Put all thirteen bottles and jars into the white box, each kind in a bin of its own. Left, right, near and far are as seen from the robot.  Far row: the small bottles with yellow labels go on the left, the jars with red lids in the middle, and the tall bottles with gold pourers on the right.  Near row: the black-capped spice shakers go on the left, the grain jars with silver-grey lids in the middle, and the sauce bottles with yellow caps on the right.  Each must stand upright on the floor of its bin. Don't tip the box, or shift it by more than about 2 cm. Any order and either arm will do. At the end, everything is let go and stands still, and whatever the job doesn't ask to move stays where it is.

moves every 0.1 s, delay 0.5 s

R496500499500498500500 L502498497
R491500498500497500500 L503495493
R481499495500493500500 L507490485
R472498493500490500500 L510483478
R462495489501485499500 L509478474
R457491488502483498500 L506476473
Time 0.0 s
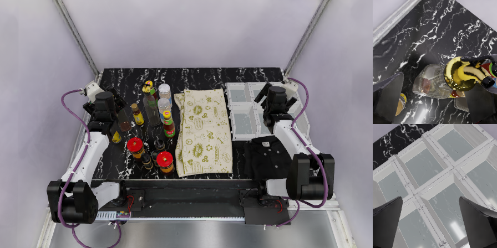C559 R597690397540541582584520449087 L416682387459538583582475551087

R455490487502482497500 L503476475501497500500
R453491487502481497500 L499470478501499501500
R453493487502481496500 L495465481501501502500
R455495486501481496500 L492463482501503503500
R455494487502481496493 L491463485501506505500
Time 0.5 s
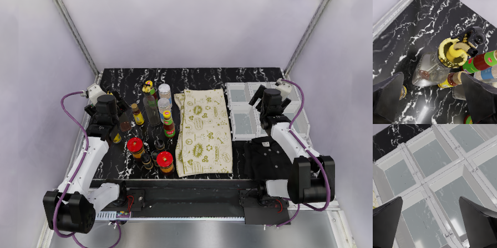C559 R587692395529542586590519460087 L420679380462539584584476549087

R456493487502481496493 L489464487500508506500
R457493487502482496494 L490466489500510506500
R456493487503481496490 L491464490500512506500
R455493487503481496491 L492463491500513506500
R457493487503482497493 L493463492500514506500
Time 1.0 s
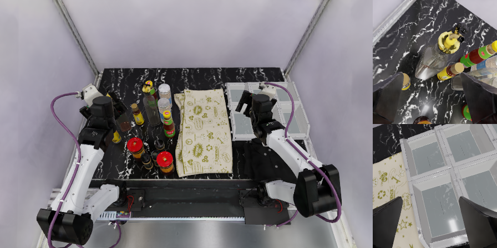C559 R568690390509540591597517483085 L420669373464538585585477547087

R456491487504481497491 L494463493501515506500
R455490488505481497491 L494465494501515507500
R455489489505481498494 L496467495501516507500
R453488490506481498494 L496465495501516507500
R452487492506481499494 L496465496501517507500
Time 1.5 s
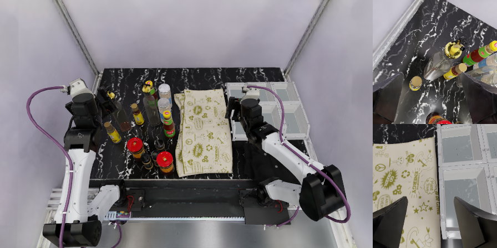C559 R551690385489540591599512507071 L414658370468536588590482540087

R452486493507481499495 L496466496501517506500
R450482494508481500500 L497466496501517506500
R448476495509481501500 L499465495502518506500
R447472496509481502500 L500465495502518507500
R445470497510481504500 L500466495502518506500
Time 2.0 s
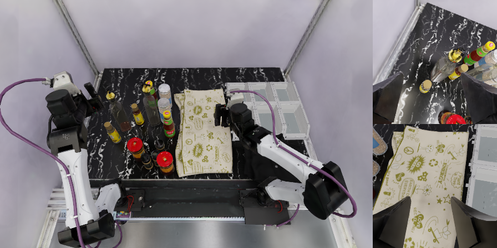C559 R535691379470541586595508530058 L408646366476534591595487530087

R445470496510481504500 L500466494503518506500
R445472495509480504500 L500466494503517506500
R446473496509481504500 L499466493503517506500
R451472498509483505500 L501467494502517505500
R457472499508485505500 L502470494502517504500
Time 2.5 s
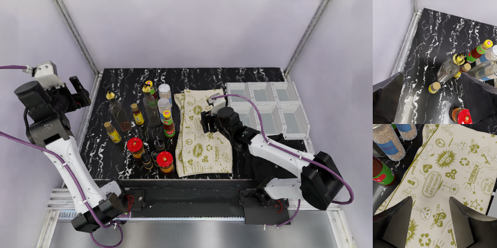C559 R518692374452542577586504551057 L402637366486534593598492518087

R463473500508488506500 L504477494502515503500
R467473501507490506500 L507484494501513501500
R471474501507491506500 L508487494501511501500
R475475502506493506500 L509488495501509501500
R477474503506494506500 L508489496501508500500
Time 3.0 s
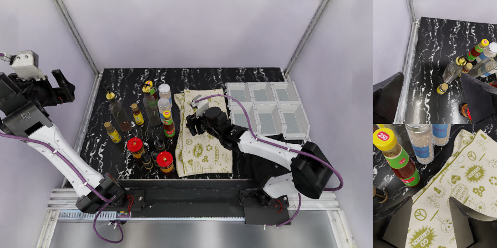C559 R503692371438541567573501568057 L396624364496531595600498505087

R478475503506495506500 L507491496501507500500
R478475503506495506500 L505490497502506500500
R481476503506495506500 L505493497502505500500
R482476504506496506500 L506492497502505500500
R483475504506496506500 L506492497502504500500
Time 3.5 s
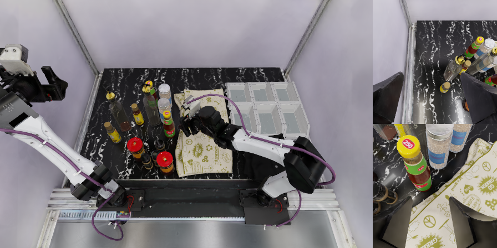C559 R496692370432540561567501574057 L395620363504531595600500496087

R484475505506497506500 L505492498502504500500
R485475504506497506500 L505494498502503500500
R487475504505498506500 L505494499502503500500
R487476504505498506500 L505494499502503500500
R487476504505498506500 L505494499502503500500
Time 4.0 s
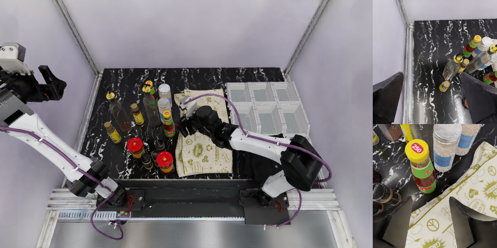C559 R493692369430540559565501576057 L395618363506531595600500493087

R489479503505498505500 L505495499502503500500
R494486502503499503500 L503497499
R498495501 L502499499
hold
hold
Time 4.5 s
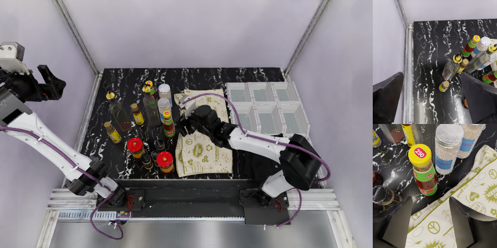C559 R491690370429538559564501577057 L395618362507531595600499492087

hold
hold
hold
hold
R494500504501500501500
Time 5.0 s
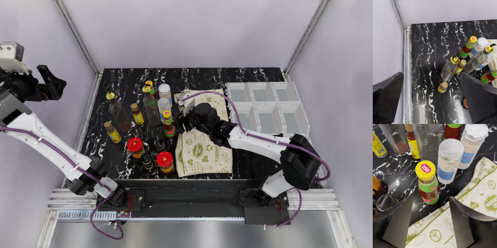C559 R489685370427533559563500578057 L396617362510529595599499490087

R487498508502500503500
R476502514502500502500
R467506517
R465508520
R469509521
R479506519
R485501516501502502500
R493497510501502501500
R499497505
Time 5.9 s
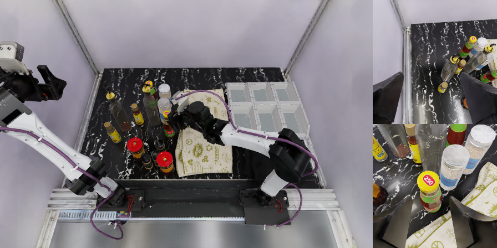C559 R480689375426533558562501579057 L396617362510529595599499490087

R503498503500502500495
R504499502500502500495
R503499502
R503499502
R503499502
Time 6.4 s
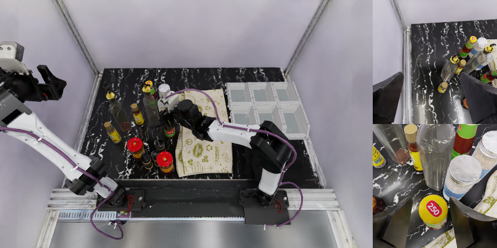C559 R473692379425533558561501579057 L396617362510529595599499490087

R503499502
R503499502500502500494
R503499502500502500494
R503499502500501500495
R503499501
R502499500
hold
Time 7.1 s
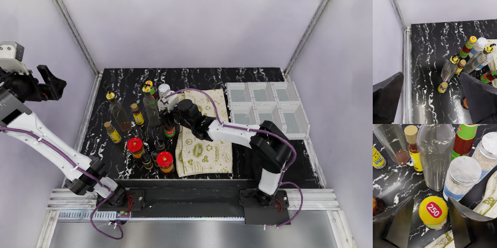C559 R473692379426533558562501579051 L396617362510529595599499490087

R501500499500500500460
R501499499500500500460
R501500499500500500465
R500500498500499500469
R500500498500499500469
R500500498500499500469
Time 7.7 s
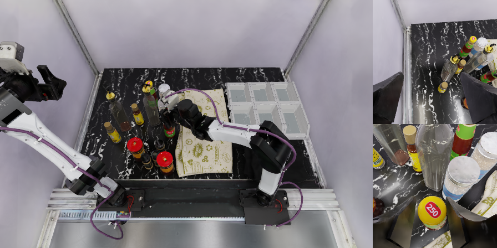C559 R474692380426533559562500578036 L396617362510529595599499490087

R496477502504500505490
R492454505509500511490
R497438501507500509490
R503423498505500506490
R503424499505500506490
R499427500507500509490
R495436503509500511490
R493448504508499511490
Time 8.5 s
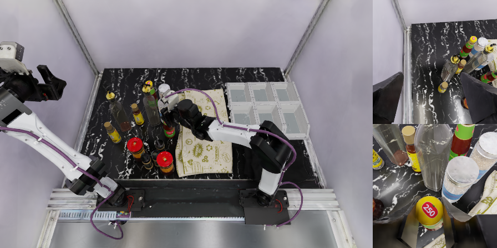C559 R474692380426533559563500578032 L396617362510529595600499490087

R493453505508500510490
R492451506509500511490
R490450506510499512490
R493456506509500511490
R495467504507500509490
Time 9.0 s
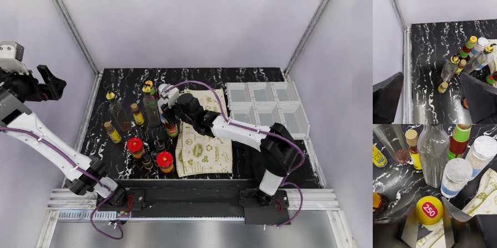C559 R476686378428539558563500578032 L396617362510529595600499490087

R496480502505500506490
R509490503502502503490
R522497505500505500490
R537499506497508497490
R549502507495511495490
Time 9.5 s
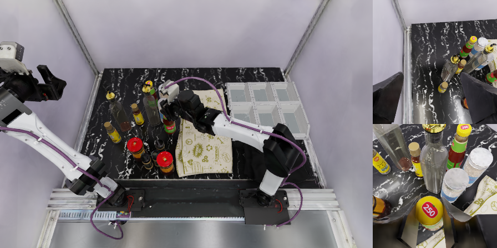C559 R475676379426531559563500578032 L396617362510529595600499490087

R558512508492514491490
R560524508490515490490
R559535507489515489490
R557541507488514489490
R556541507488515490490
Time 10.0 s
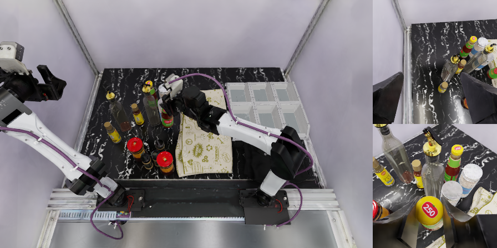C559 R479664380425522563564500576032 L396617362510529595600499490087

R556536507489515491490
R556532507490515493490
R556530506490514494490
R556530507490515494490
R554532507489514494490
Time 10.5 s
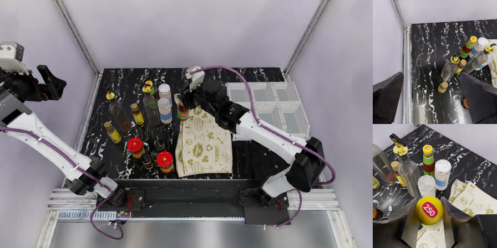C559 R498658383436524573575500566032 L396617362510529595600499490087

R553535506489514493490
R553537506488514493490
R552538506488514494490
R552538506488513494490
R552537506488513495490
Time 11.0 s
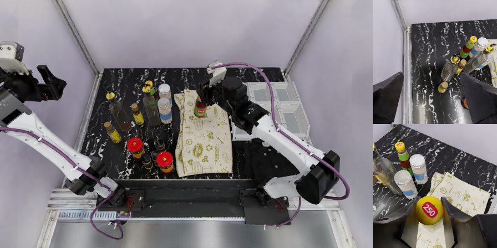C559 R518654385448523582584500554032 L396617362510529595600499490087

R551537506488512495490
R549538505487511495490
R547539505487510496490
R545541505487509496490
R545541505487509496490
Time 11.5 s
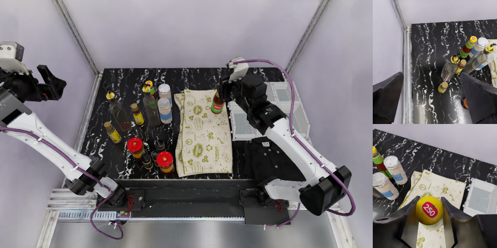C559 R537651388462523590592500539032 L396617362510529595600499490087

R545542505487509496490
R545541505487509497490
R545541505487509497490
R546541506487508498490
R545541506487508499490
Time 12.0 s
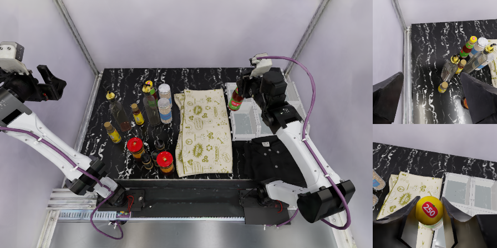C559 R557649391478523595597501523032 L396617362510529595600499490087

R545540506488508499490
R544539507488508500490
R543539508488507500490
R544539510488508501490
R545539512488508501490
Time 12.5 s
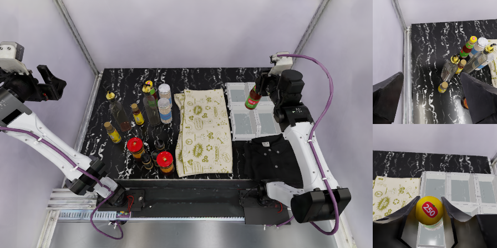C559 R576650393493524597600500507032 L396617362510529595600499490087

R545537514489508502490
R546533514490508502490
R547528515492508502490
R547522515494508501490
R547522515496508501490
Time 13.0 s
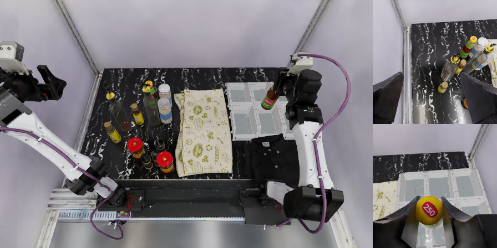C559 R594652393507526596600500493032 L396617362510529595600499490087

R547525515496508502490
R545527514496507502490
R534526513495505502490
R528526512496504502490
R523524511496503502490
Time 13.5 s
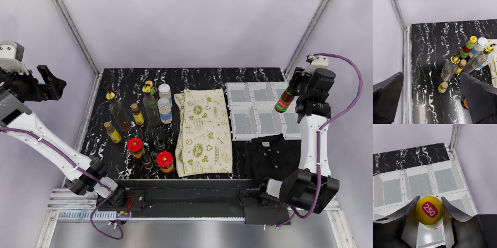C559 R610656395519530593598500481032 L396617362510529595600499490087

R523523511497503502490
R524525510496503502490
R522526510495503503490
R516524509495501503490
R514523508496501503490
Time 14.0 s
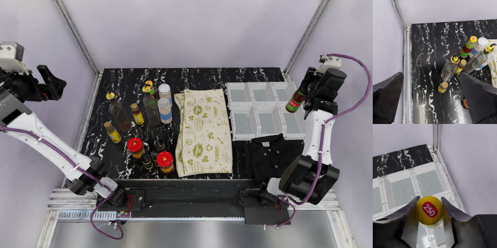C559 R624659397528530591596500471032 L396617362510529595600499490087

R513522507496501503490
R514523507496501503490
R515525508495501503490
R515527508495501503490
R512525507495501503490
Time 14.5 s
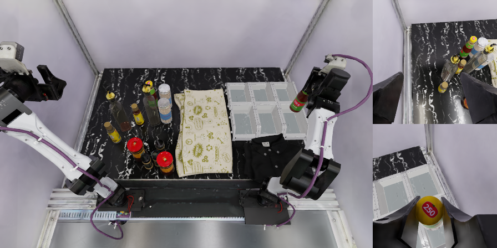C559 R630661398532530590594500467032 L396617362510529595600499490087

R509523506495500503490
R507521506496500503490
R506522506495500503490
R506522506495500503490
R507522505495500503490
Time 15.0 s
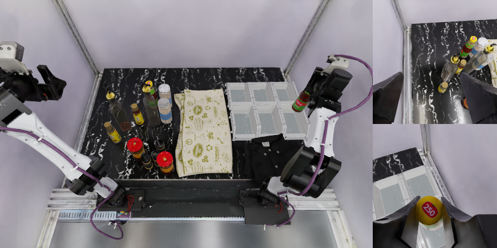C559 R633662399534530589594500465032 L396617362510529595600499490087

R506520504496500503490
R504515502497500502490
R501507500
R498502500
R497501500
R498501499
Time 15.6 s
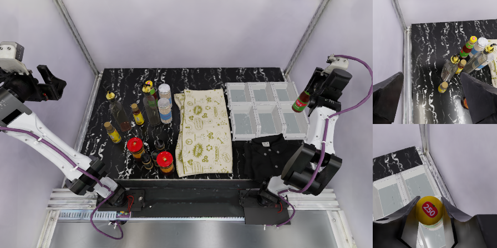C559 R634665400533533588594500465032 L396617362510529595600499490087

R498502499
R498502499
R498502499
R499502499
R499502499
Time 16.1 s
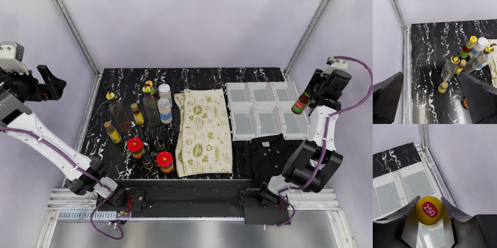C559 R635667400533534588594501465032 L396617362510529595600499490087

R498502499
R499502499
R499502499
R499502499
R499502499
R499502499
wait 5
R504504502
R508509504501500499490
R508519504
R508528504502500499490
R510537507
R511540510
R513534514
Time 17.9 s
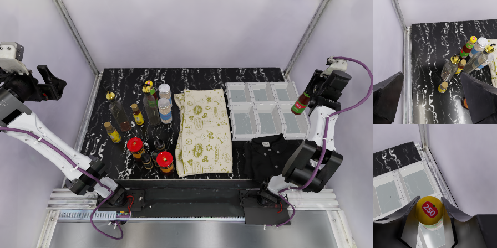C559 R635668400533533588594500465032 L396617362510529595600499490087

R514530517503501498490
R512525513503501499490
R510523510
R507528505500501500490
R506534502498501501490
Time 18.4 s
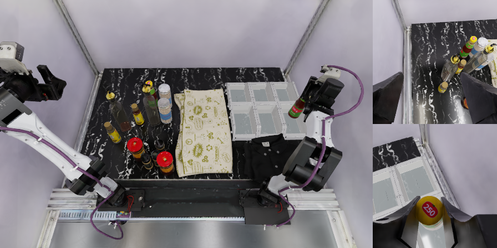C559 R636679402532533589594500466032 L396617362510529595600499490087

R502543495491501505490
R498551489485501509490
R498541489486501509490
R499535490487501508525
R499534490488501508525
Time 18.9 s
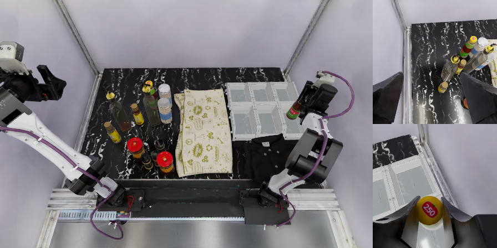C559 R637688404533531589594500466032 L396617362510529595600499490087

R499534490488501508524
R499534490488501508500
R499535490488502507500
R499534490488502507500
R498532491488501507500
